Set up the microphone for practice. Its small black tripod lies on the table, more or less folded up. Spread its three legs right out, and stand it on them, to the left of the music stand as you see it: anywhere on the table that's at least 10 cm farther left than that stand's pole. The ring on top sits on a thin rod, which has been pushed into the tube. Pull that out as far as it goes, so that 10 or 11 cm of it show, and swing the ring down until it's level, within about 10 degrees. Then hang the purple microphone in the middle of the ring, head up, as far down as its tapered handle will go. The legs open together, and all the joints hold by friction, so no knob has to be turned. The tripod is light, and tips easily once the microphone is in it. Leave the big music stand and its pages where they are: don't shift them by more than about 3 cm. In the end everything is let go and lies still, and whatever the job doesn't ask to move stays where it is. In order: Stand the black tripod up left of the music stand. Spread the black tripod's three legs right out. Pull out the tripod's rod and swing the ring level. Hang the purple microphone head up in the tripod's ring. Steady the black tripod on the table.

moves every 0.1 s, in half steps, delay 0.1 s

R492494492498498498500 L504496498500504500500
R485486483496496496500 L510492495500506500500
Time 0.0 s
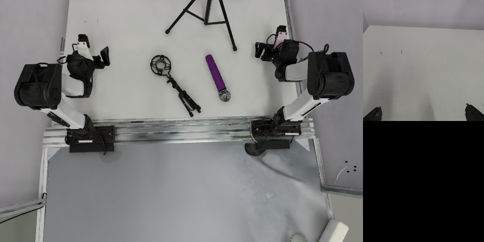C577 R599735396488555583402481498094 L407727387513538592599488491095

R470472464490492491500 L521484489500514502500
R455454449487488487500 L531472484502520502500
R461460452487490487500 L529468486504520504500
R463472444481492485495 L533470484504524506500
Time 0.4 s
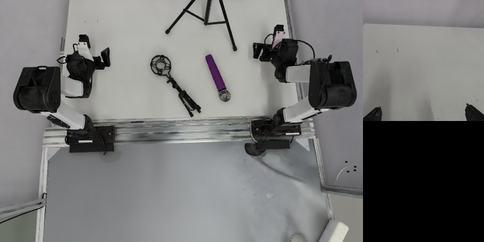C577 R593729392484556582402483493094 L409725386517538591598487488095

R467486436475494483495 L535476480500526506500
R460476432471492480500 L539476476500530506500
R473470452481494483500 L533478480500524506500
R474462457483496483500 L535480480500524506500
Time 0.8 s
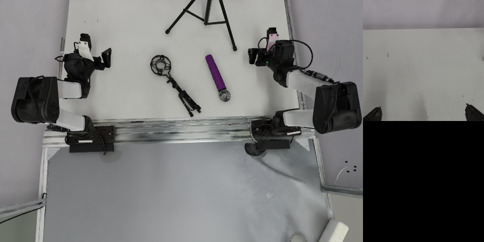C577 R585725383482563575402488487090 L413721383525538589597488478095

R473470448479496481500 L535482478498526506500
R460464436477492479500 L541476476500530506500
R472464454485496485500 L535474484502526506500
R474468455483500485494 L537472486504526506500
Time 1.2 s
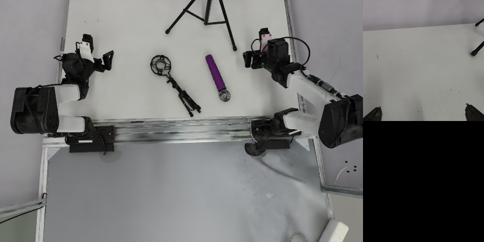C577 R578720376482570569402494480090 L417719380533539586594489469095

R471480450479500483494 L539470486502528506500
R455474443479498481500 L545460484504530506500
R441474443481496481500 L547450487508532506500
R445484445479498479500 L547450485508534506500
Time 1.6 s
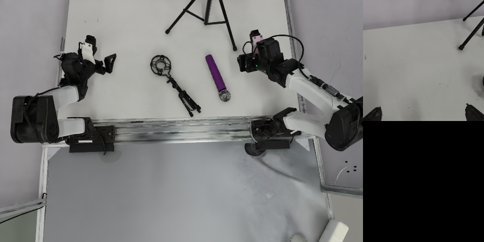C577 R569716369482576562404498474085 L421717377541541581591490459095

R447496447479500477500 L547456483506534506500
R474500465485504481500 L535464488504528504500
R472498466487504481495 L537464486504528504500
R466494466487504481495 L539462484504528504500
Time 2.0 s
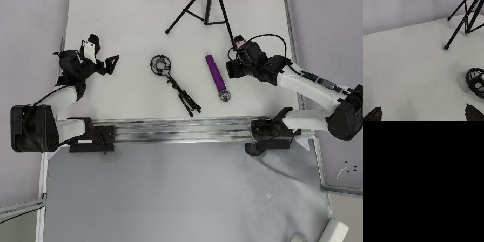C577 R558716361484583553406503467084 L426713374550542576585491449095

R444490461485500479500 L543458480506530506500
R458490468489500483500 L537458486508526504500
R466492468489502483500 L535462482508526504492
R466494466489502481500 L535464480506528504492
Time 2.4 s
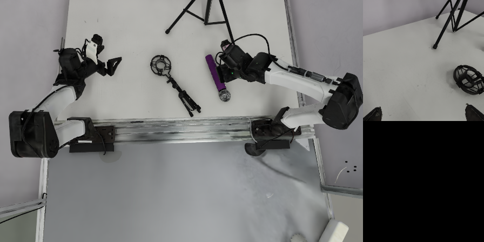C577 R548716355487588546408506462081 L430710371557543570580492440094

R446492461487498479500 L541460474506532504494
R456492467491498481500 L537458482508526502500
R462494468491498481494 L537460478508528502494
R462494466489498481494 L537464476506528502495
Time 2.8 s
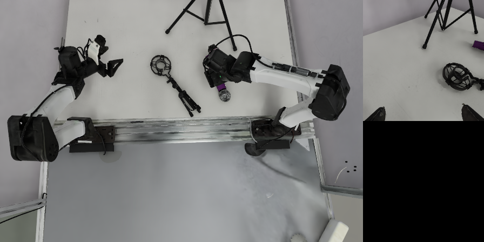C577 R538716350491591540410509458080 L434708368563544564574492433087

R446496459487494479500 L542460472506532504500
R460496468491496481500 L535460480508526502500
R462504468489498481500 L535460476508528502494
R462510466487498481500 L538464472506528502494
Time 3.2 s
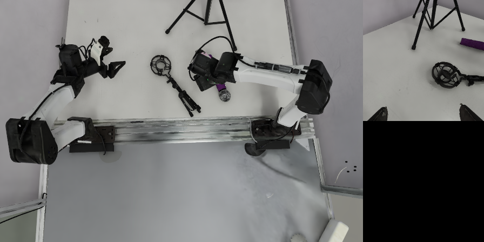C577 R528716346495593535412512453075 L438706365569545557566493426082

R442514463485494481500 L542458468506532502500
R434524460483492481495 L546454466508534502495
R438528463483492479495 L544456466508534502495
R444528467483494481500 L542460466506532502500
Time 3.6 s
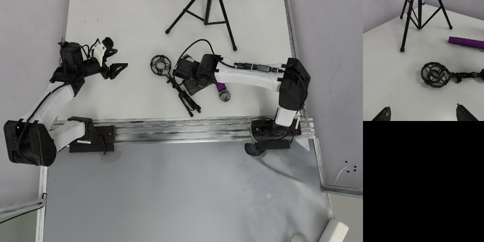C577 R516720341499596529415515449073 L443703361574546549558494418074

R465520472487496483500 L534466472506526502500
R477516475489498483500 L528466473506524500495
R483510477491498485500 L525468477506522500495
R479508479493498488500 L525466479506522500500
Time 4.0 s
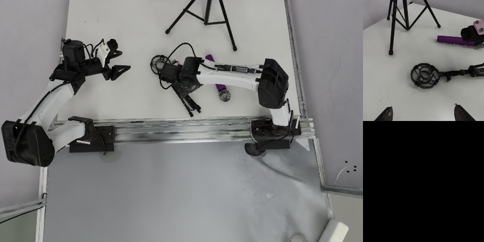C577 R507725339502597524418515445071 L447701358578547541549494413070

R485510479493498488500 L525466481508520498500
R493510480493498486500 L521468483506518498500
R499504484495498488500 L517474485506516498500
R501502486495500488500 L517472487506514498500
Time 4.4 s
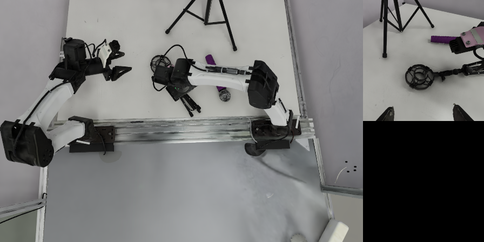C577 R502727337504598521419516443071 L449700356580548537544495411068

R503502484495498488500 L517472489506514498500
R499502484495498488500 L517470489506514498500
R499504484495498488500 L517470489506514498500
R505502484497498488500 L517472491506512496500
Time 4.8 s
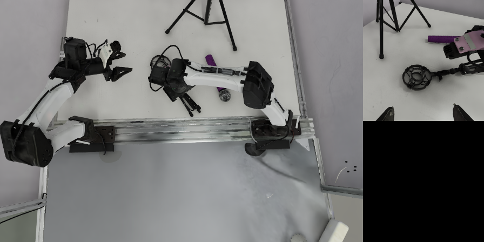C577 R500728337505598520420516442071 L450699355580548535542495409068

R511498487497500490500 L515476491506512496500
R517496489499500490500 L512476495506510496500
R515494491499500490500 L510476495506508496500
R515494491498500492500 L510478495504508496500
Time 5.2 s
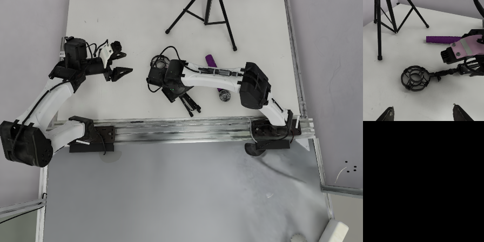C577 R499729336506598519420516442071 L451699354581548534540496409068

R515494491498500492500 L510478495504508496500
R515496491498500492500 L508478496504508498500
R510496493498500494500 L506484498504506498500
R506498496 L502492498
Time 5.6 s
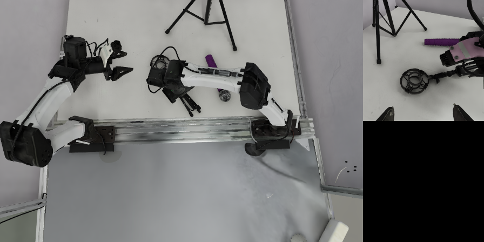C577 R500728335508598518421518441071 L452696354582547532538497408068

hold
L500504498
hold
hold
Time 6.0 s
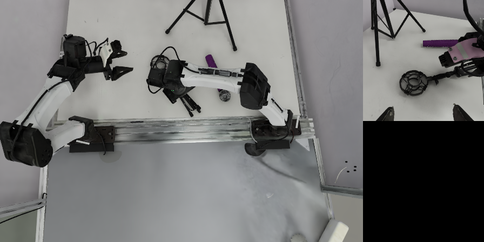C577 R501728335510598518421518442071 L452696354583546531536497407068

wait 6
R502512504496502498500
R504524504490502495500
R506542506484504495494
R506546506480502495494
R505538512482502497500
R505532514488502499500
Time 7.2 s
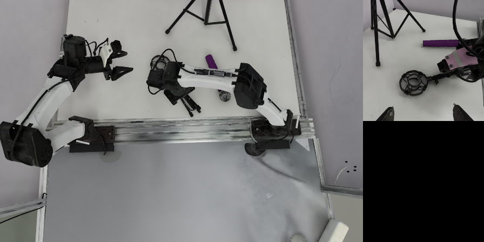C577 R502735334514598511421518442066 L452696354583546531536497407068

R501526510492500502500
R500522506
R504524506
R506524506
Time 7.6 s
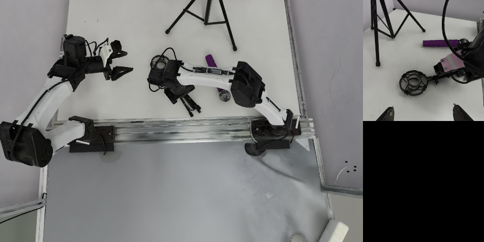C577 R501738335514599508420516442066 L452696354583546531536497407068

R508524508
R508524508
R510524509
R508518508
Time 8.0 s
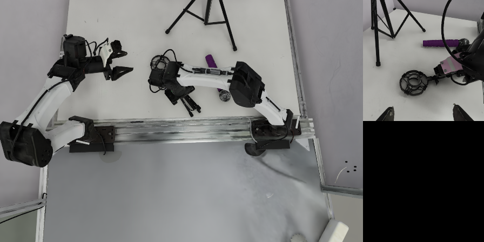C577 R502741334513599508420515442066 L452696354583546531537497407068

R508514508
R508510508
R508510508
R510508509
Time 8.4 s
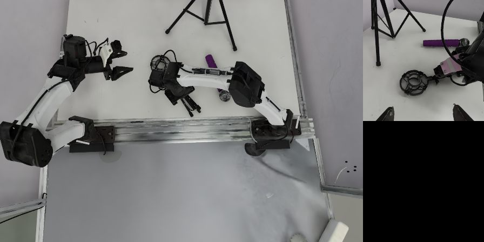C577 R501742335513599508420515442066 L452696354583546531537497407068

R508508506
R506504504
hold
hold
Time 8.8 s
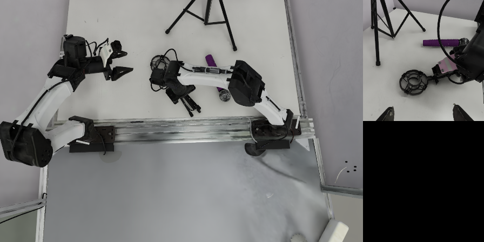C577 R503743336514599507420515441066 L452696354583546531537497407068

hold
hold
R500498498500500500460
R498498500500500500460
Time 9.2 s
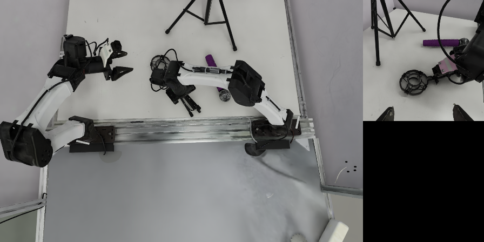C577 R503743336514599507421515441059 L452696354583546531537497407068

R500498498500500500460
R500498500500500500462
R500498500500500500462
R500498500500500500462
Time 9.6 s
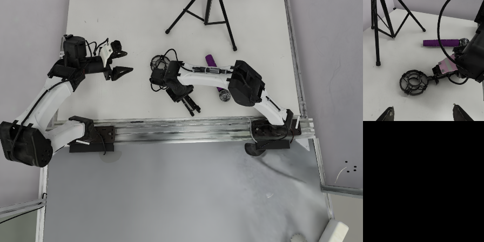C577 R503743336514599507421515441039 L452696354583546531537497407068

R500490500502498504490
R500482500502496508490
R498462502505490516490
R496440506507484524490
R491420510508478536490
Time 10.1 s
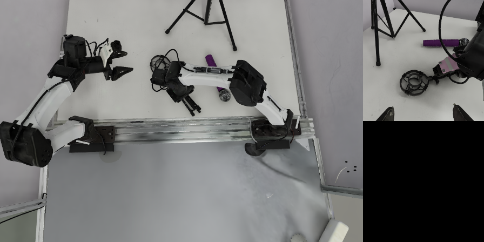C577 R503743335512599507422514439039 L452696354583546531537497407068

R481398517511474549490
R462384530515472561490
R448382537516470567490
R442396541518470567490
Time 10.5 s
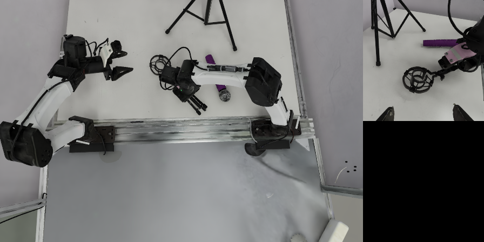C577 R506736335498600508428504431039 L452696354583546531537497407068

R444410537516468567490
R444416535516468565490
R438408537518466569490
R432396538520466573490
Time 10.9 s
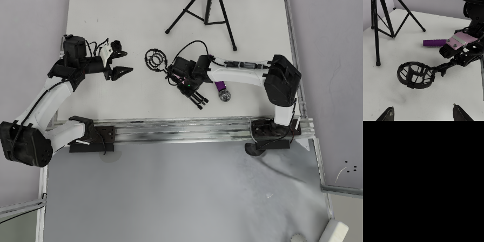C577 R505731339477597509437492422039 L452696354583546531537497407068

R430390538520466575490
R430384536522466577490 L502500502500502498500
R430382536522466577490 L506500502
R430382534522464577490 L514498505500506492500
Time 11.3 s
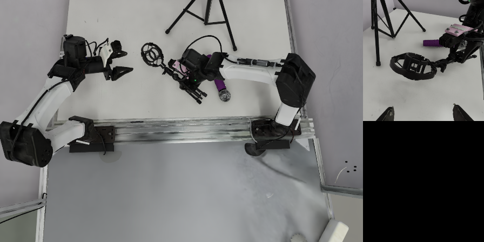C577 R502726343456589507450482415039 L452696354583546531537497407068

R430378532524464579490 L522494505503512488500
R430378532524464581490 L530490508503516482495
R432376530526462582490 L536486508503520476495
R432376530525462584490 L540482506505522474495
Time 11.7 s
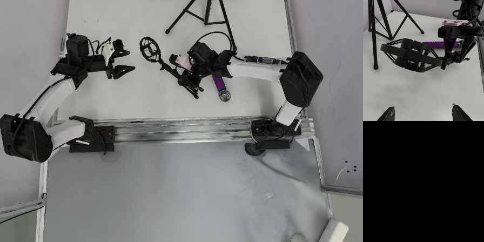C577 R499723346437578502466475410039 L455697355586543528533496406065

R434376530527460584490 L542478506508524472500
R438382529527460584490 L542474506508526470500
R441390525528460582490 L542472506510526470500
R445404523526458580490 L542472506508526470500
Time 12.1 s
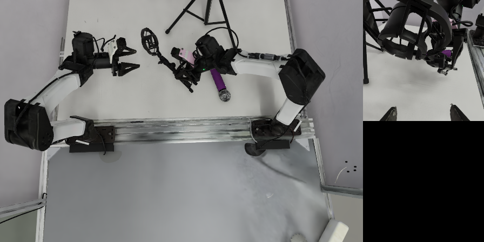C577 R495717351419558496484472405039 L460697357592533521524494403062

R451412519526458578490 L542470504510524472500
R457410518528458578490 L540470504510524472494
R461404516530458580490 L538470504510524472494
R470402506528466566490 L526474501507518478500
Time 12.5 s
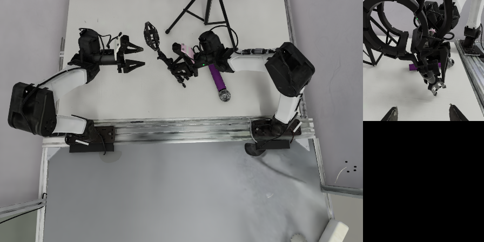C577 R490716355408538487503473404039 L466696359597522512513494401058

R474402505527468564490 L524474501507518480500
R476398505527470560490 L522472499507516480500
R477400509527472560490 L522476499507516482500
R481408511523478549490 L516480501505512486500
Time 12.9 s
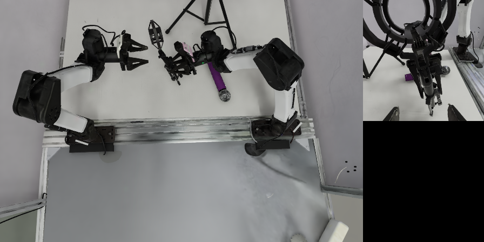C577 R487714356405521477518477404039 L470695360599513505505494400057

R485404511525480547490 L514478501507512488500
R485400509525480547490 L514478503507512488500
R485404511527478550490 L518482503505512488500
R489416511524482545490 L516482507505510488500
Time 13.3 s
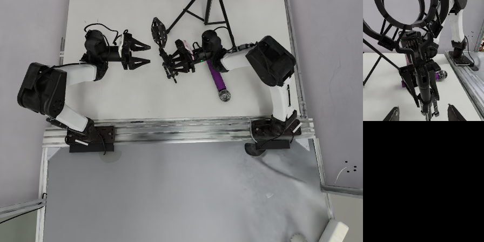C577 R485711357405509471527482405039 L472694360600508500500495400057

R493422510524484539490 L514476507507508488500
R498424506522488533490 L510472509509506490500
R498422504522492529490 L508472508508504492500
R498426504521494525490 L506474508506502494500
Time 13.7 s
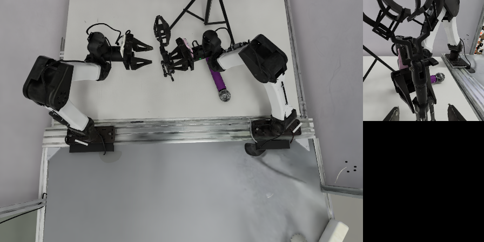C577 R484710358406501466534486407039 L474695360600504496496495400057

R498434506519496521490 L504478508504502496500
R498440506519498521490 L503482510
R496442508519498519490 L503484510
R498448508517500519490 L503488510
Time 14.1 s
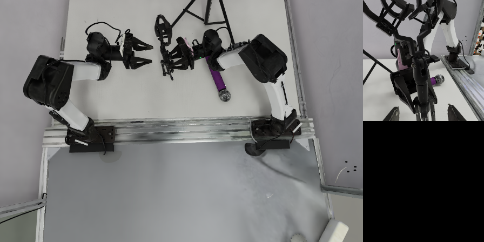C577 R484707358407498464536489407039 L474693360600502495495497400057

R500460506513500513490 L502494506
R502474502508500508490
R502486500
R500490500
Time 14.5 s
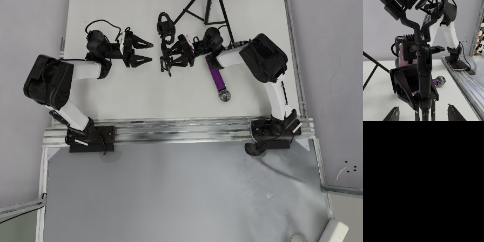C577 R484702359407495463538497407039 L474692361600502495495497400057

R498492500
R498494500
R498494500
R500496500
R500496500
R500496500
R500496500
R500496500
R500496500
R500496500
R500496500
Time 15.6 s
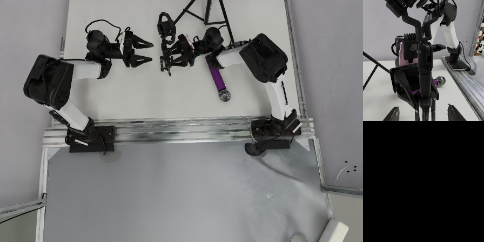C577 R484702359408494462538498407039 L474691361600502495495497400057

R500496500
R500496500
hold
hold
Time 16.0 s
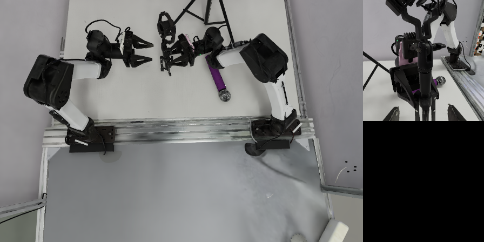C577 R484701359408494462538498407039 L474692361600502495495497400057

hold
hold
L520498497500500500492
L538498494500500500492
L536498494500500500494
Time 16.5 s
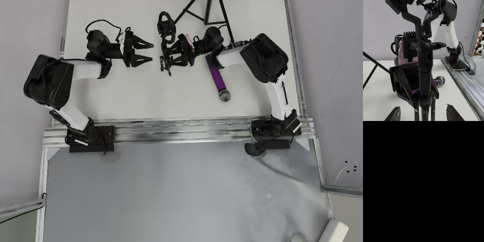C577 R484701359408494462538498407039 L475691360600502494494497400052

L538500498
L532502506
L534500508502494500500
L532500506
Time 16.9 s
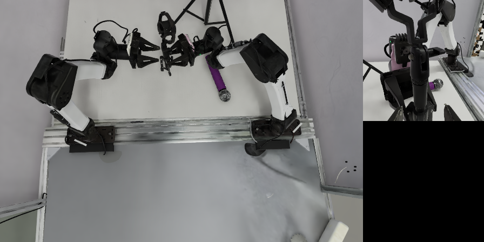C577 R484701359408494462538498407039 L482691358600502492492496400048

L526500507504494500500
L518500507504494500500
L516500507504494500500
L516500507504496500500
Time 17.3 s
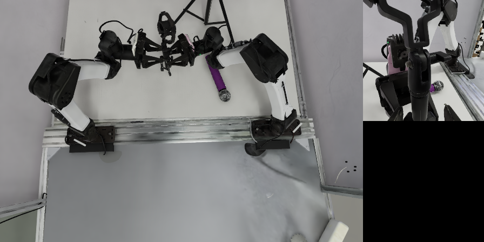C577 R484701359407494463538498407039 L485692358600503492493495400048

L520498507506496500500
L518498505506496498500
L512498505506496498500
L506500504504496498500
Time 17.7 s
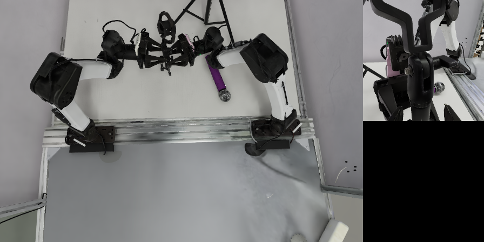C577 R484701359407494463538498407039 L488692358600503493493495400048

L502496506506496498500
L502494504506496498500
L502494504506498498460
L502494502506498498460
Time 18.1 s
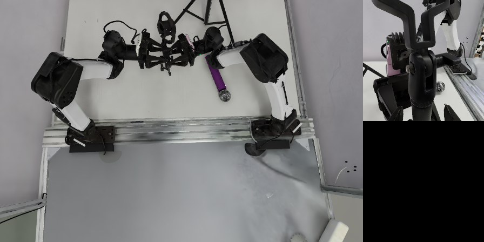C577 R484701359407494463538498407039 L488692359600503493494494400041

L502494500506498498468
L500494500504500498483
L500494500504500498483
L500494500504500498483
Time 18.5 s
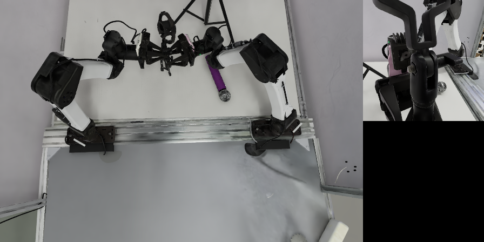C577 R484701359407494462538498407039 L488692359600503494494496400018

L500494500
L500494500
L500494500
L500494500
L500494500
L500496500
L500496500
L500496500
L500496500
L500496500
L500496500
L500496500
L500496500
R500502500500502500520
R500502500500502500520
R500502500500500500520
R500504496
R500504496 L500504500494500502490
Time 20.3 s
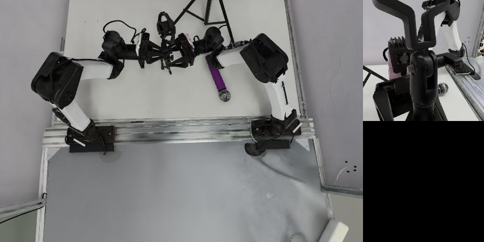C577 R484701359407494464536498407058 L489691359600502494494500400018

R500504496 L500506500494500504490
R500504496 L500506500494500504490
R510506499 L500506500494500504490
R520508503 L500504500494500502490
R536516506498504498500
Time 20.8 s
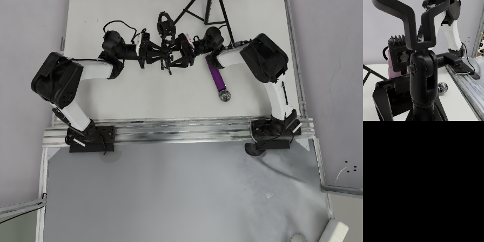C577 R484701359407494464537499407058 L489692359600502494494498400018

R551522511498510496500
R556530507496520494500
R552528505498528494500
R538526498500538494494
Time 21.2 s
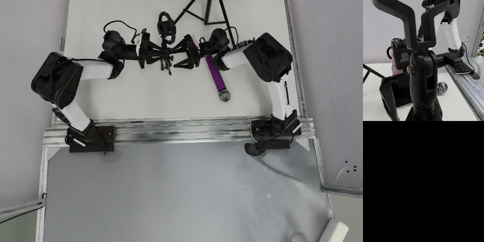C577 R490704360405496468532495405058 L489692359600503494494498400018

R528530496502548492494 L500500500498498500490
R520532497503554490493 L500500500500492500490
R516534497503556490500 L500500502500490500490
R512536493503556490495 L500500500500486500490
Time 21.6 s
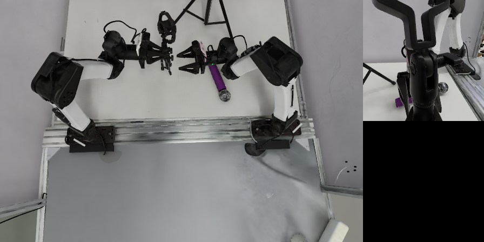C577 R496708358401500489511493401052 L489692360600503496496497400018

R512536495503558490500 L498500498500482500490
R510536499503560490495 L496500498500480500490
R508530502503560490500 L494498496502478500490
R502528504504560492495 L494494500502478500490
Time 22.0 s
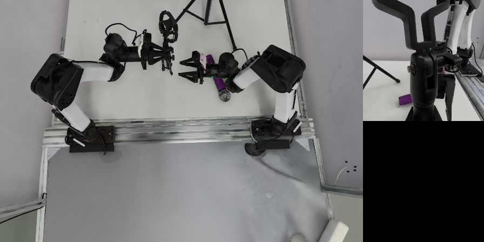C577 R497714355401508513486492401046 L490693360600503503503496400018

R498528506504562492500 L492496500502478500490
R496528508504562492500 L494496500504480498490
R498534508503564490500 L492496500504480498490
R501540510499562490500 L492496498504484498490
